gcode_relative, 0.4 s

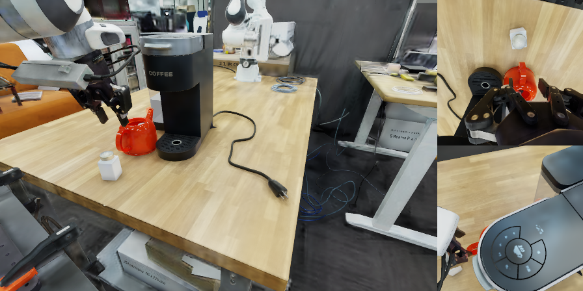R 404 42 124, 25 9 -96, -34 94 -1, 54. Camera 143 -443 337, 72 48 -50, 56 -83 2

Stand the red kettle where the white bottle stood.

G91 G1 X0.1 Y2.1 Z-33.1 A0.1 B0.0 C0.1 S54.2
